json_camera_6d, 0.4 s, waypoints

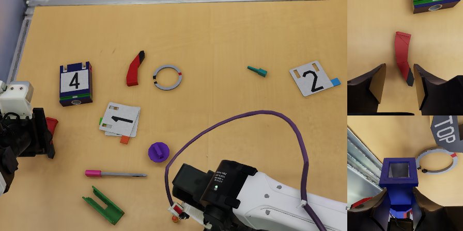R 152 247 741, 17 57 80, 44 -78 45, 31. L -309 42 907, 9 -37 93, 99 -2 -10, 46. Camera 854, -10 -43 -90
{"right": {"position": [0.152, 0.247, 0.741], "rotation": [-0.883, -0.273, 0.382, 0.437, -0.776, 0.455], "gripper": 0.031}, "left": {"position": [-0.309, 0.042, 0.907], "rotation": [-0.053, -0.929, -0.365, 0.995, -0.017, -0.099], "gripper": 0.046}}

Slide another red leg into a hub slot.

{"right": {"position": [0.171, 0.210, 0.734], "rotation": [-0.926, 0.230, 0.301, -0.105, -0.919, 0.381], "gripper": 0.016}, "left": {"position": [-0.308, 0.040, 0.905], "rotation": [-0.043, -0.924, -0.380, 0.996, -0.008, -0.093], "gripper": 0.048}}
